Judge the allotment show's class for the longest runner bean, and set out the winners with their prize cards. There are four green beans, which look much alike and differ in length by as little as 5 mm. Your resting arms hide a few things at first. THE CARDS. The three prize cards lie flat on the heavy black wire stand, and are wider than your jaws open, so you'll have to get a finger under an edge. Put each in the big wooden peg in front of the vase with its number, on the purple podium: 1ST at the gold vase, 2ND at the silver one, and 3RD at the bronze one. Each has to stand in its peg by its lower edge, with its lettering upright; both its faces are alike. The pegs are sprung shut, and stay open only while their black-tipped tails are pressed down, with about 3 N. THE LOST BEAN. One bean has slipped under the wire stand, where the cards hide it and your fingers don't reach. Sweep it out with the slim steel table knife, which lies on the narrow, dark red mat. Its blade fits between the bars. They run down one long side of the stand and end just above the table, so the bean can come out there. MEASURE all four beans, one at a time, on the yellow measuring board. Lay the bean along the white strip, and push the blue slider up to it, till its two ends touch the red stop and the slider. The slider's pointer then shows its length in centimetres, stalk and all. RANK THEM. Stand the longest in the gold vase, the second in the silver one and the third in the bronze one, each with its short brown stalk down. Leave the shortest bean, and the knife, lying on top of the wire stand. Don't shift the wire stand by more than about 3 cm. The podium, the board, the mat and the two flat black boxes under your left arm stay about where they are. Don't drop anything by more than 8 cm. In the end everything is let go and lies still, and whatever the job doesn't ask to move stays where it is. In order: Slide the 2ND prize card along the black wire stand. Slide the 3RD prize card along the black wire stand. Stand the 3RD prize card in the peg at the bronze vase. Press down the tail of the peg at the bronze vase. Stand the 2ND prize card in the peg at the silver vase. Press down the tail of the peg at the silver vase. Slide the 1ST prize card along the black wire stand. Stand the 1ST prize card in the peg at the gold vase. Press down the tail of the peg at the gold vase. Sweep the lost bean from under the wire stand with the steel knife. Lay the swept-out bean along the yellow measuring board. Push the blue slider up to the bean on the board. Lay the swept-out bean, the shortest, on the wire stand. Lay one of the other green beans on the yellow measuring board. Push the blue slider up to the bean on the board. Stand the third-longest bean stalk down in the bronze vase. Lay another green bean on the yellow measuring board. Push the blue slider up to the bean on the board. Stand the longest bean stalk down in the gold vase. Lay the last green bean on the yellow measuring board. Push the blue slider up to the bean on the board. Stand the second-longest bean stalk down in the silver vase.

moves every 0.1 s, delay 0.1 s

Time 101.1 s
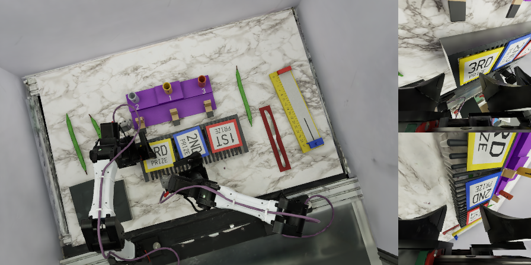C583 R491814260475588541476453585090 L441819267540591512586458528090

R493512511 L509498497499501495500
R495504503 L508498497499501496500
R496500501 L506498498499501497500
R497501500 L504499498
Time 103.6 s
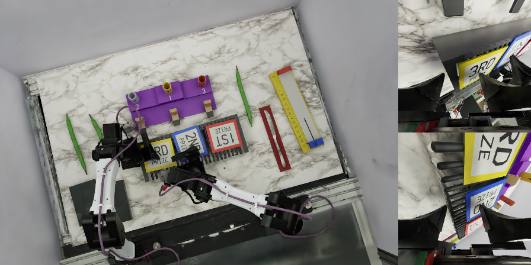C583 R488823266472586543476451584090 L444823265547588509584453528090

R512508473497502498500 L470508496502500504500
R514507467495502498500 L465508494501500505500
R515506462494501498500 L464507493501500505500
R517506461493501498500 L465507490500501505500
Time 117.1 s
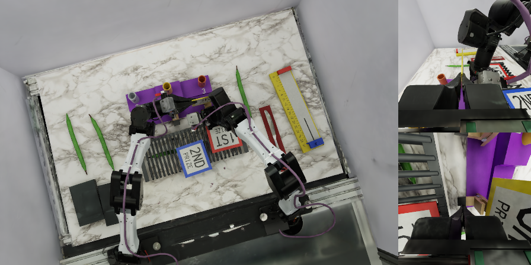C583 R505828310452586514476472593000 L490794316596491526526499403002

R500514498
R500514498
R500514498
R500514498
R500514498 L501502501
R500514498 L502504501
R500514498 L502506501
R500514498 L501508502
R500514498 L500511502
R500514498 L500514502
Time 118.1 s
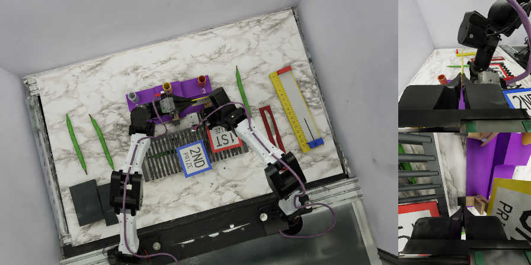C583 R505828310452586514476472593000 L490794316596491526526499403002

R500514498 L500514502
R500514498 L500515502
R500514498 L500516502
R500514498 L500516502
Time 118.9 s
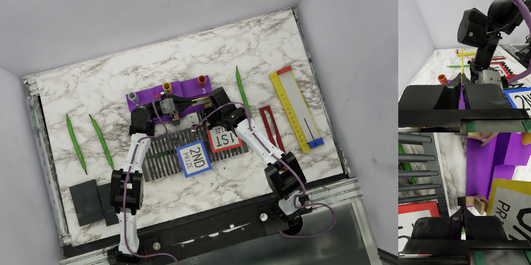C583 R505828310452586514476472593000 L490795316596490525526501403002

R500514498 L500502501
R500514498 L500498501
R500514498 L500497500
R500514498 L500497500
R500514498 L500497501
R500514498 L500497500
R500514498 L500497500
R500514498 L500497500
R500514498 L500497500
R500514498 L500497500
R500514498 L501500500
R500514498 L501503500
R500514498 L501506500
R500514498 L501509501
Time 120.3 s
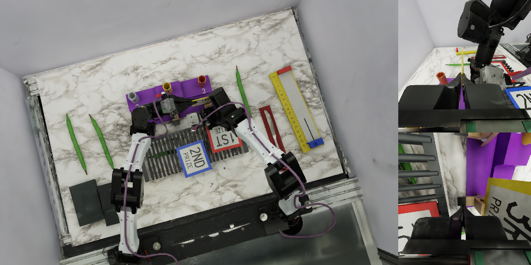C583 R505828310452586514476472593000 L490797317596491526526500403002

R502504498 L501509501
R504495498 L501509501
R505486497 L501509501
R507477497 L501509500
R513464496 L501508500
R519452496 L501504500
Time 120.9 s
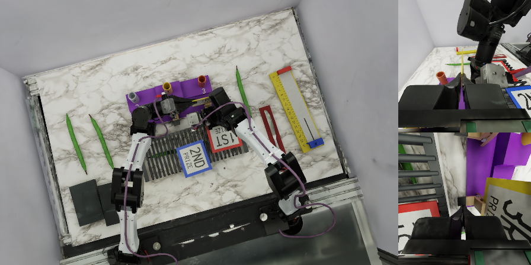C583 R506827310452587513476472593000 L490799317596491525526500403002

R524443494 L501502500500500500532
R525432497502500502500 L501502500500500500532
R522430492499506509500 L501502500500500500527
R517434483494512514500
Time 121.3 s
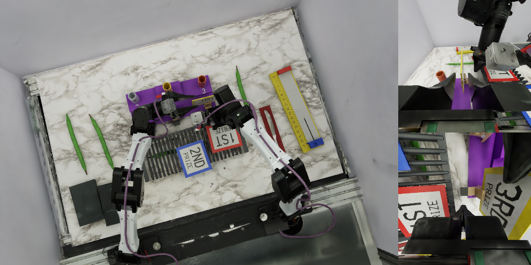C583 R511818308454588511477476594000 L490800317596491526526500403032

R511448473488518519500 L490493497
R505460468484523523500 L479486494
R502471464481525524500 L470480491
R498474467480527526500 L463470489
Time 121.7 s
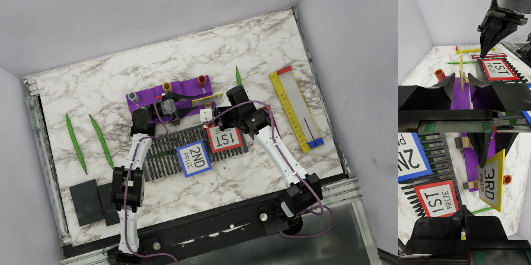C583 R514805303445583512492480598000 L489801316596491526526500403033

R495471473482528527500 L460458485502500504500
R493468476484529528500 L462449480504500507500
R492466477485529529500 L471449475505501511500
R492465479485529529500 L479456475505502513500
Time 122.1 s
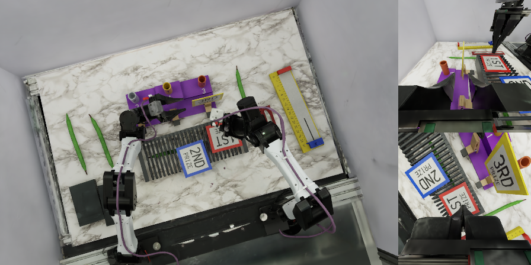C583 R515804291434574512521503598000 L478801314595494529529495404033

R491466480485529529500 L483471476501502514500
R491468482485529529500 L484486476497501514500
R491471481485529529500 L482495475495501514500
R490472480486529529500 L480494474495500514500
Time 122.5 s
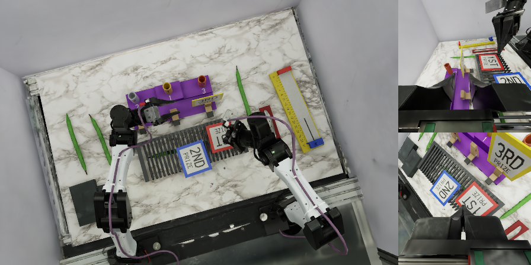C583 R514799280424560523548530583000 L473789309595506530530506405033

R489473481486529529540 L477488473496500515500
R488474481487530528540 L475480473499499516500
R487477482487531528538 L470477469500498519466
R488480483486532527508 L466480464500497522466
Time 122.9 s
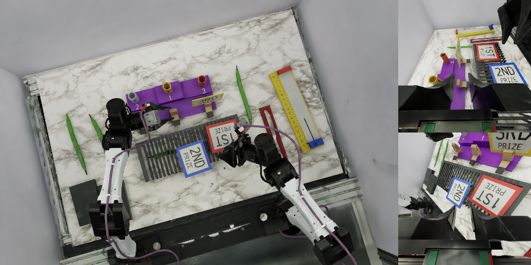C583 R512798270419548534558555560040 L468791304593522530530506405027

R489484485486533527505 L455489457498497528478
R490486486486535527500 L446497451497496533500
R490489487486536528500 L437507447496495537500
R491491488485538528500 L433513444496495540500
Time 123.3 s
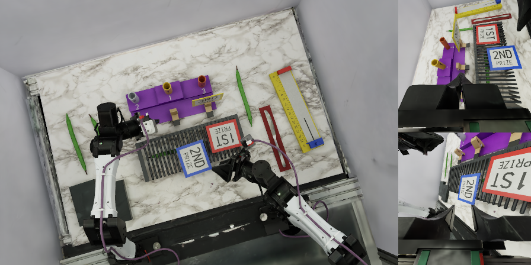C583 R508800258421540545557574535046 L456792296582546534532514406000

R493491491485539528500 L431517444496495541500
R495491494485540528500 L430522444495495541500
R497492496485541529500 L435521450495495538500
R499494498485543529500 L440517457496496534500
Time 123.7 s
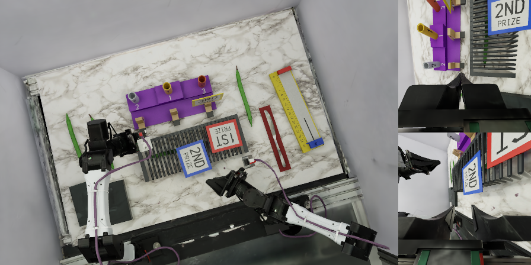C583 R503803246426537557549587507046 L436799282555575536529523407000

R500505506486541527500 L459506471498497523500
R502515514488538525500 L476498481499499513500
R506522525492533522500 L488492489501499506500
R506521528495526521500 L495490491
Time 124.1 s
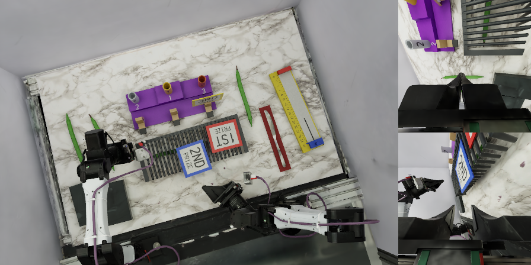C583 R500813241440537571536592482046 L425805275535587535525527407000

R502500522498518520500 L498490491
R498484516501512518500 L499488493
R496472513502509517500 L500489493
R499476511503507512500 L501493494
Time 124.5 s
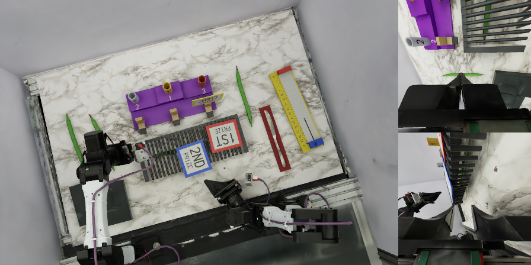C583 R501820245446536576525593474046 L423803274533587536525529408000

R502483511503507507500 L503499495
R503487510503506505500 L503503497498501498500
R504490509503505503500 L503503499498501498500
R503492506502504503500 L503502500
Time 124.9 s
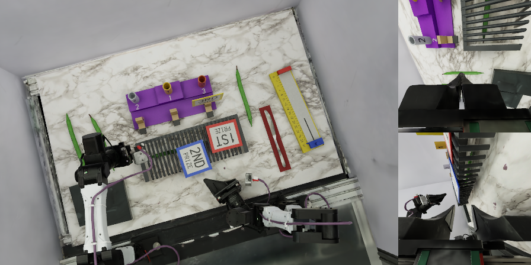C583 R501817246447531579518595474046 L423801273532587536525529408000

R502495504 L503502501
R501499502 L502501502
L501501503
R500502499 L501501503
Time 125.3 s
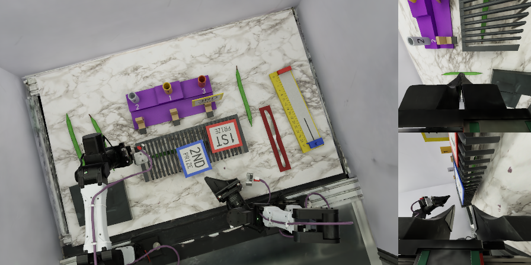C583 R501815247448529581514596475046 L424801272533587536525528407000

R500503499 L500502503
R500503499 L500501502
R500503499 L499500502
R500503499 L499499502
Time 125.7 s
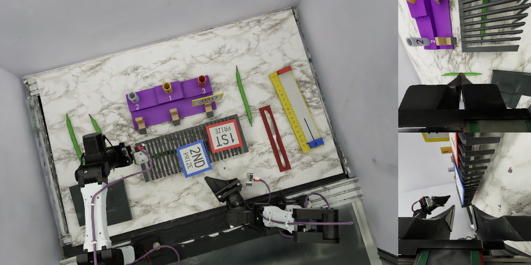C583 R501815248449528581514596475046 L424802272534587535525527407000

R500503499 L499498502
R500502499 L500498502
R500502499 L500498502
R498504506 L500498502
R495505514 L500498502
R493506520
R489504520500497499500
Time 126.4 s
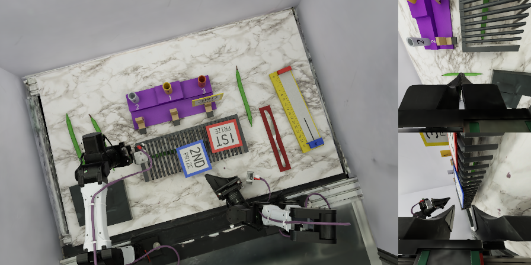C583 R502816251451529582515596474046 L424802273534587535525528407000

R485500517500495501500
R482497517500494502500
R481493510501494503500
R481489503501494504500
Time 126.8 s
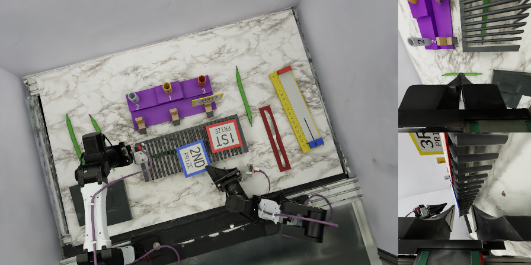C583 R502820258454532582518595473046 L424802273534587535525528407000

R482486498502494504500
R485487498502495504500
R486488498502496503460
R487489498501497504460
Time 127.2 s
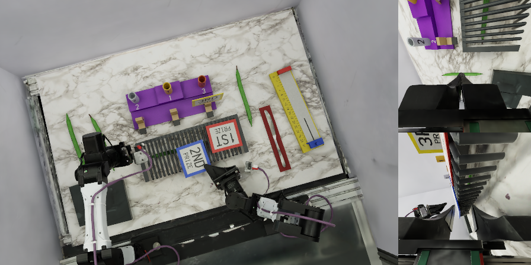C583 R501820259452532581518595473040 L424802273534587535525528407000

R489491498501497503467
R497503498500498498494
R501506498500499496500
R501507498500499496500
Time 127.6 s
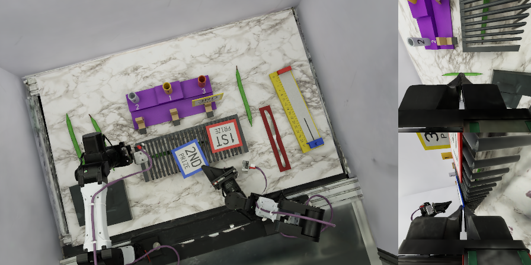C583 R498816259449528581512596475005 L424802273534587535525528407000

R501507498499499496500
R502492498499499496496
R502477497499499497496
R501457499
R501447502499500497497
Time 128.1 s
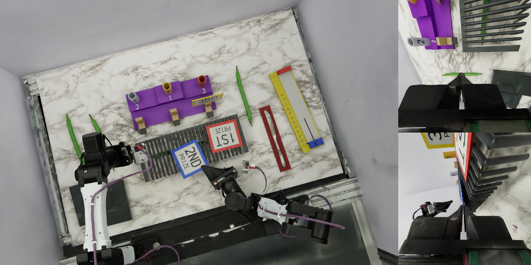C583 R497813259449528581513596475004 L424802273534587535525528407000

R499443509503497493500
R496440515508495491500
R494455519516489487500
R490469518523484485499
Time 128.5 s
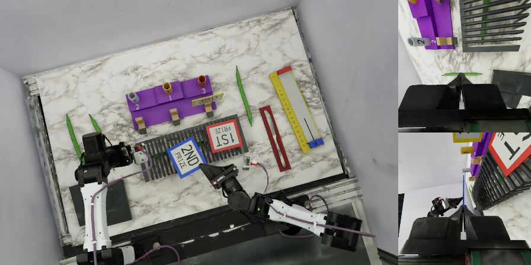C583 R495792261445524580513597479003 L424802273534587535525528407000

R486481515528480485499
R481480513532476488499
R477474511535474492499
R477469510536473494499
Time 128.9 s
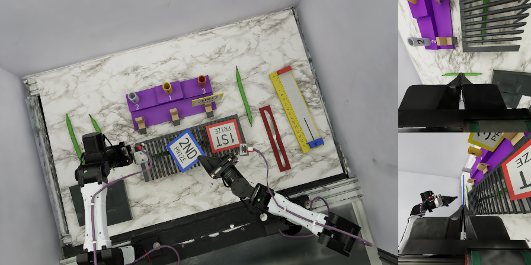C583 R493790268437521575537593505003 L424802273534587535525528407000

R477465508538472496499
R477461508539472498499
R476458509540472499499
R477457509540471499499
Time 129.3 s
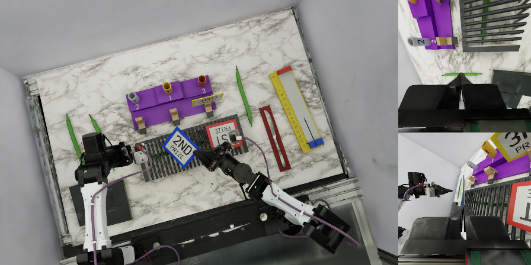C583 R489792273422514561544581538003 L424802273534587535525528407000

R478458508540471498499
R479461508540471497499
R480465507540472497499
R481470506540472496499
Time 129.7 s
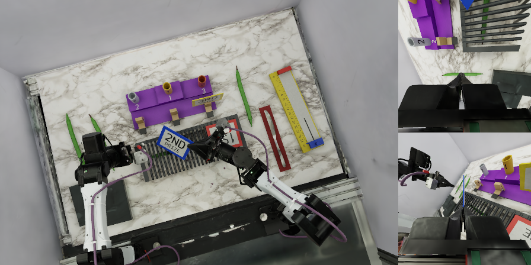C583 R483787277409506541536561571003 L424802273534587536525528407000

R483475507539473494499
R484478507538473493499
R485482508536474491499
R486488508535474490499
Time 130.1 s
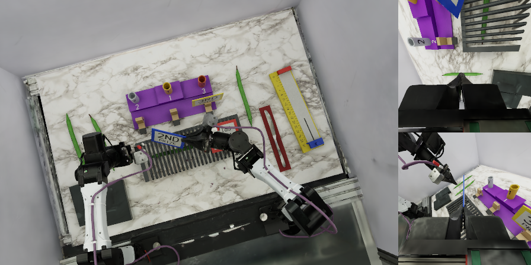C583 R478783281402503521520534592003 L424802273534587536525528407000

R485494510533474489499
R484498511532474488499
R478504515527476488499
R475508517522478488499
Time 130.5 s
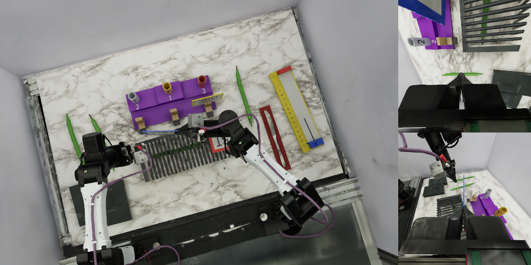C583 R472779287401512496495496600003 L424802273534587536525528407000

R471515517512483490499
R469519515503488491499
R469521513495493493499
R465518510490495495499
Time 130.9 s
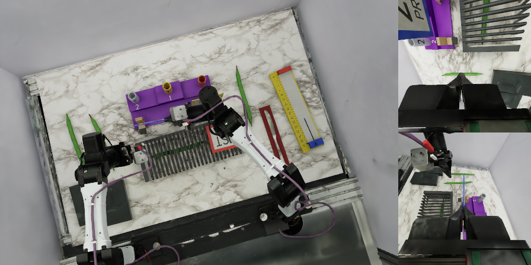C583 R463783297404523485480483596003 L424802273534587536525528407000

R462512509488496497499 L505506513
R461509511487497498499 L511512526
R467509509487498499499 L517519539
R473511505487499499499 L522522544
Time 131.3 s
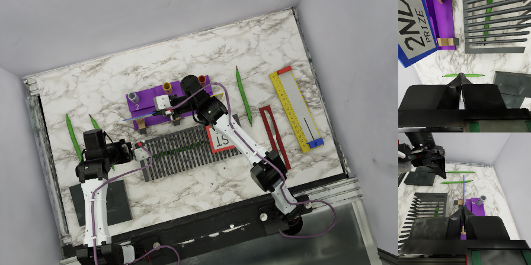C583 R453789303405526481477488597003 L424803275534587535525528407000

R484515499489499499499 L520521536
R489514496492499500499 L515518528502498500500
R493506494494498501499 L511517519502497501500
R494499493496498502499 L510517516503497501500
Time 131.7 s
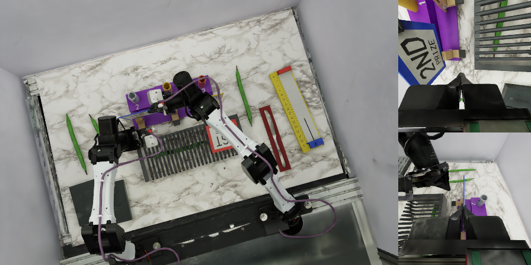C583 R448796307406527479477496597003 L431812287535587533524526407000

R494498493496498502499 L512520514
R495497493496498502499 L513525511
R495497493496498502499 L513531508
R495497493496498502499 L512533507
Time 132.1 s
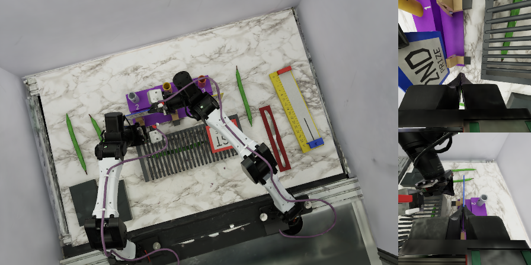C583 R448796307406526479477496597003 L434817292535586537525529408000

R495497493496498502499 L509525504
R496497493497498501499 L505516501
R497498493498498501499 L502508498
R497499493 L501506496
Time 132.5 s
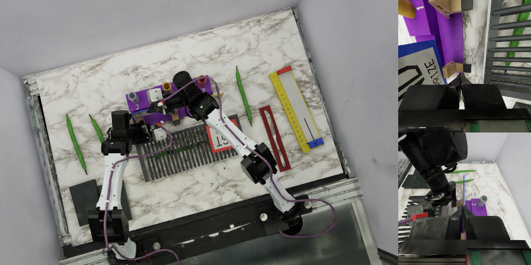C583 R447796307405525479478498597003 L437823294535586537526529408000

R498499493 L501506495
R499501494 L501507494
R500502495 L501505495
R501502496 L501502497
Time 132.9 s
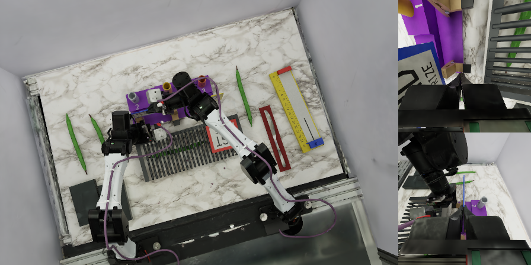C583 R446795306405524478477497597003 L436824294534587537526529408000

R501502496 L501500499
R501502496
R501502496
R501502496
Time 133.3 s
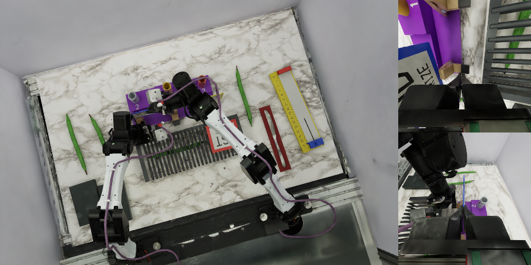C583 R446795306405524478477497597002 L437825293533587536526528408000

R501502496 L500498500
R501502496 L500498500
R501502496 L500498500
R501502496 L501498500
R501501496 L500498500
R501501497 L500498500
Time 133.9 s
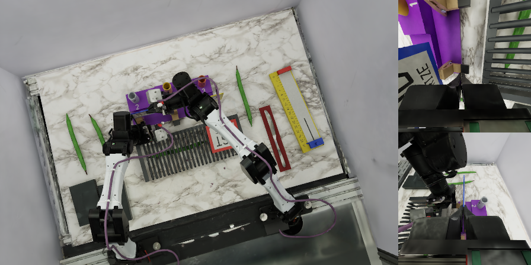C583 R446795306405524478477497597002 L437825293533587536526528408000

R501501497 L500498500
R500500497 L500498500
R500500497 L500498500
R500501497 L500498501
R500500497 L500497501
R500500498 L500498501
R500501497 L500498501
R500501498 L500498501
R500500498 L500498501
R500500498 L500498501
R500500498 L500498501
L500498501
R501495498498500501499 L500498501
R501489499497499503499 L501498501
R502490498496499506499 L501500501
R503492496495499508499 L502502502
R504494495495498511499 L503505502
R505494494494497511499 L504507502500501499500
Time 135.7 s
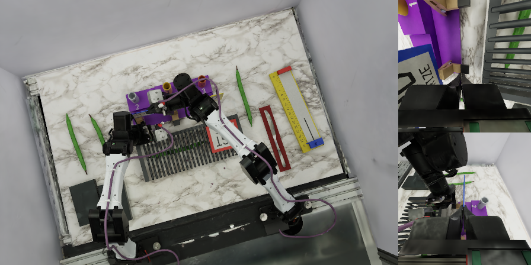C583 R446796306405522478477497597002 L437825293533587536526528408000

R504492494494497509499 L503511501
R502490494495496506499 L502515499
R502489493495496504499 L502518498
R502488493496496504499 L502521496
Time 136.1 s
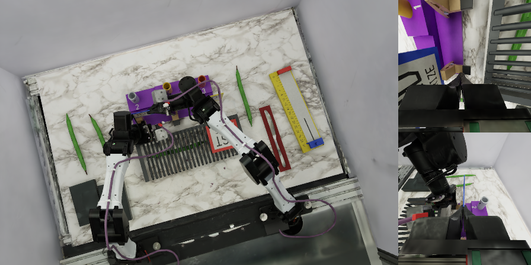C583 R447797306403515479478497598002 L437825294534586538526530408000

R502488493496496504499 L502521497
R502488493496496504499 L502523496
R501488493497496503499 L502523495497500499500
R501489492498495503499 L502523494496500499500
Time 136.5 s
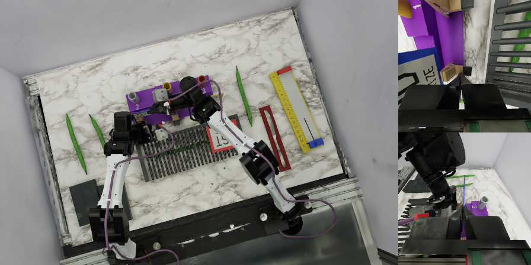C583 R447797306403514479479499598002 L437826295534586539526532409000

R501490492499496502499 L502521493495501499500
R501491493499496502499 L502520493495500499500
R501492493499496502499 L502520493495500499500
R501492493499496502499 L502520493495500499500
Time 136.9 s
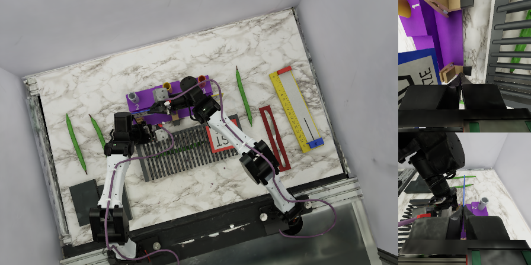C583 R447796306403512479479499598002 L437827295534585540526532409000

R501493493499496501499 L502519493495500499500
R500494493499497501499 L502518493495500499500
R500494493499497501499 L502516493495500499500
R500494494499497501499 L502516494495500500500
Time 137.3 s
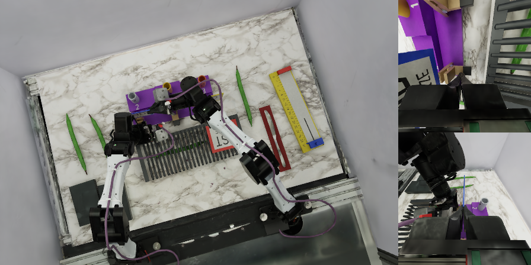C583 R447796306403512478478499598003 L437827295534585540526532409000

R501494494499497501499 L502516494495500500500
R501494494499497501499 L502516494495500499500
R500494493499497501499 L502516494495500499500
R500494493499497501499 L502516494495500499500
R500494494499497501499 L502516494495500500500
R501494494499497501499 L502516494495500500500
R499494512506505502499 L502516494495501500500
R499494513507505502499 L501516494495501500500
R499494512507505502499 L502516493495501500500
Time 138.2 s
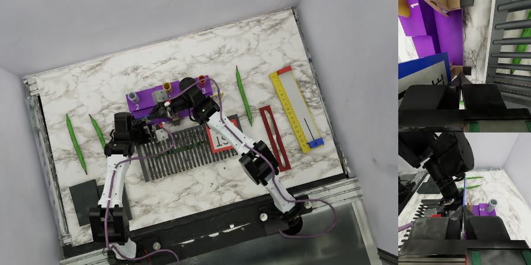C583 R447796301405511470471507595003 L437827295534585540526532409000

R500492509507505502499 L502516493495501500500
R501490505507505502499 L502516493495501500500
R502488502507505502499 L502516494495501500500
R502486499506504502499 L502516494495501500500
R499485502506503502499 L502516494495501500500
R497485505505502502499 L502516493495501500500
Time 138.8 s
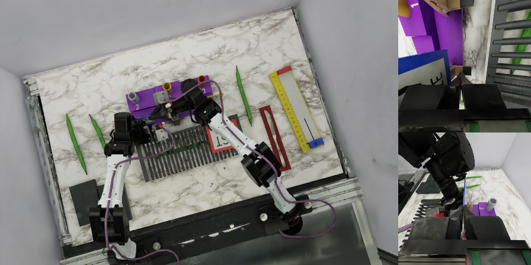C583 R449795301404512473473506596003 L437827295534585540526532409000

R496487507505502502499 L502516493495501500500
R495488510505502503499 L502516494495501500500
R495490512505502503499 L502516494495501500500
R494491513506502503499 L502516493495501500500
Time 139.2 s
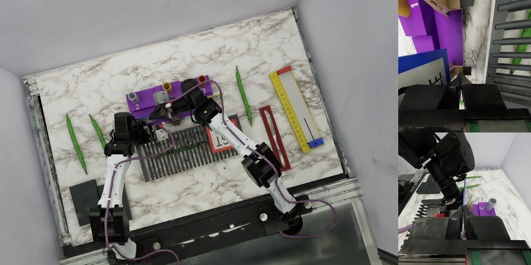C583 R449795301404512473474506596003 L437827295534585540526532409000

R494495513505502503499 L502516494495501500500
R495501513505502502499 L502516494495501500500
R495504513505502502499 L501516493495501500500
R495505513504502502499 L501516494495501500500
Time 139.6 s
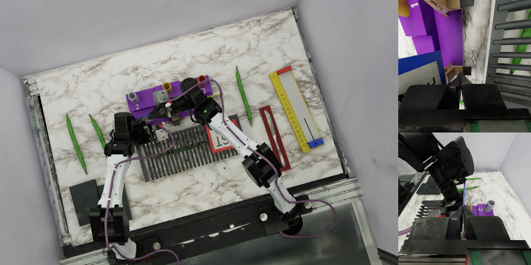C583 R448792301404511473473505596003 L437827295534585540526532409000

R495505513504502502499 L502516493495501500500
R495505513504502502499 L502516493495500500500
R495506513504502501499 L502516493495500500500
R496506513504502501499 L502516494495501500500
R496507512504503501499 L501516494495501500500
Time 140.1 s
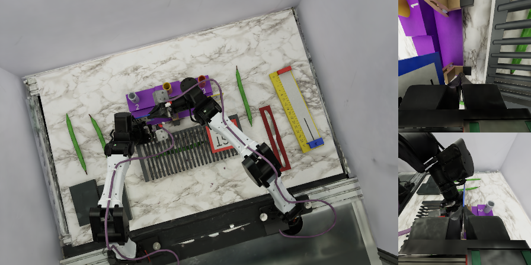C583 R448791301405511472472504596003 L437827295534585540526532409000

R498509511503504500499 L502516494495501500500
R499508511503504500499 L502516493495501500500
R499506510503504500499 L502516494495501500500
R499503510503504500499 L501516494495501500500
